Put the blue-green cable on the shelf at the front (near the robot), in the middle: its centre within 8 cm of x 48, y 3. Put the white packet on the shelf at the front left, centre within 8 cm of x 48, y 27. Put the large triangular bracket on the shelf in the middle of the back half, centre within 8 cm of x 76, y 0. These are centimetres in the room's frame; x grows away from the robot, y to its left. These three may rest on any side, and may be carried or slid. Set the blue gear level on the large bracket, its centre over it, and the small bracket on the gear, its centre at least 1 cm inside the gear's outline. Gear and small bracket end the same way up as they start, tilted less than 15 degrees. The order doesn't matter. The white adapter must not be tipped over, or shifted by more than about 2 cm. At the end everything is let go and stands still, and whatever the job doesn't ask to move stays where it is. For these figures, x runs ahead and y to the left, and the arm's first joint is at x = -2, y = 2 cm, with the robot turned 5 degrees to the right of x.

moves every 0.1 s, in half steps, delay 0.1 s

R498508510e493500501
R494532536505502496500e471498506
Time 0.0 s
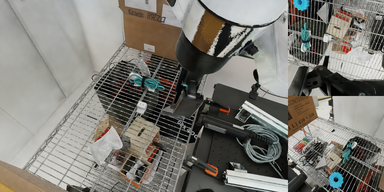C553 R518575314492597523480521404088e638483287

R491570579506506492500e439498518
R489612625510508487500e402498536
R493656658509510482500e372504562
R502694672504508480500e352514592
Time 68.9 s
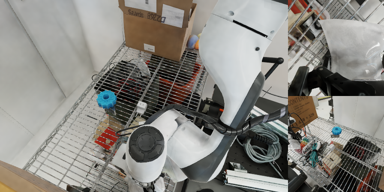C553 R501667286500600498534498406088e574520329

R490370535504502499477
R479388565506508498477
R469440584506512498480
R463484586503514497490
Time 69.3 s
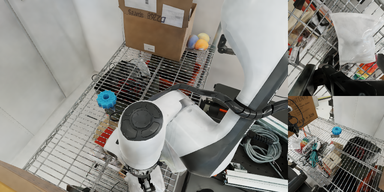C553 R497649293499600500529500404066e581512329

R457516582499514496500
R461524557497508497500
R453530553495508497500
R447534555495510497500
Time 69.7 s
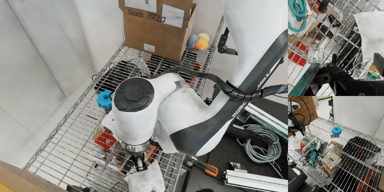C553 R493650305499600501521501402065e583513332

R443538562495512497500
R449534551496508495500
R451534544496506495500
R456532538496506495500
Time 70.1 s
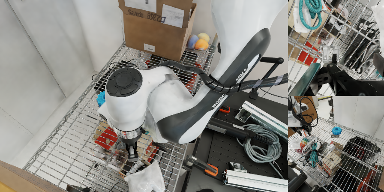C553 R488652313499600501515501401065e581516334

R458530534496504495500
R462528530497504497500
R465528524
R472526519497500497500
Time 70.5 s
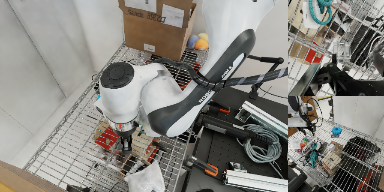C553 R485654318498600500510501401065e580520336

R475524516497500497500
R476524515
R476522515499500496500
R476522515
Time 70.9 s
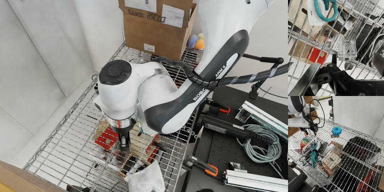C553 R483655321498600500508500400065e579521337

R478522511
R481520506
R484520503498498494500
R486520502498498494500
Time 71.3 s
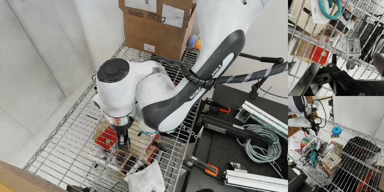C553 R482655322498600500507500400065e579522338

R487518500
R486518499
R486516499
R489512499
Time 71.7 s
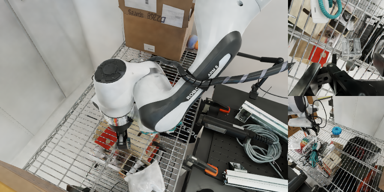C553 R481657322500600499508499400065e578524338

R493506501
R497502503
R500498503
R503496503
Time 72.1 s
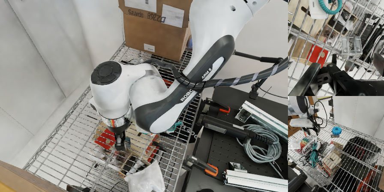C553 R480658322501600499508499400065e576526338

R503496500
R503496500
R503496500
R503496500
R503496500
R503496500
R503496500
R503496500
R503496500
R504496502
R503496500
R504496499
R504498499
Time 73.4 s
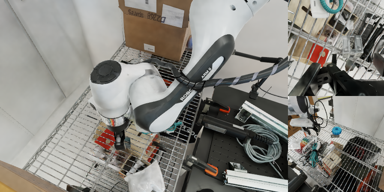C553 R480658322500600499508499400065e576526338

R506500498
R506500498
R504500499
hold
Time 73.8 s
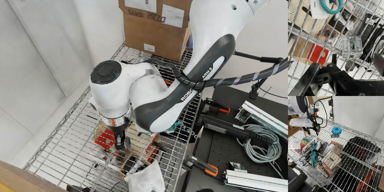C553 R480658322501600499509499400065e577526338

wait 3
R501518502
R500534500
R500552500500498500500
R495566497
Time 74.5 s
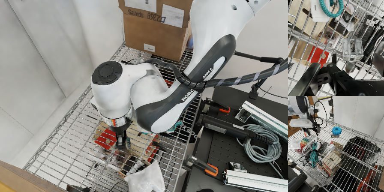C553 R482659323502600500509500400065e576526338

R486568493
R481566493498498507500
R476554497498500507500
R472544498498500507500
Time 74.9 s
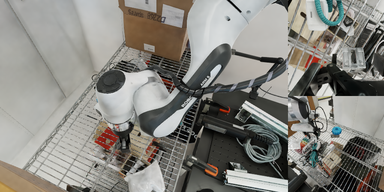C553 R484667322503600499510499400065e575529338

R470532499501502507500
R469524500501502507500
R470522499501502507500
R472520498500502506500
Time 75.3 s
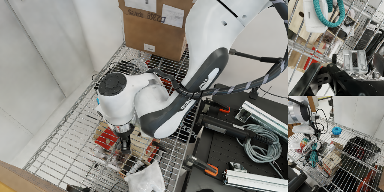C553 R484668322503600499510499401065e574530338

R472520498500502506500
R472520498500502506500
R476520497500502506460
R485516497500502503460
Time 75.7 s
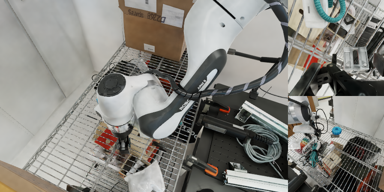C553 R481670322501600499510499400058e573532339

R492510499500500503460
R496502501500500500460
R498496501500500500460
R501496502500500500460
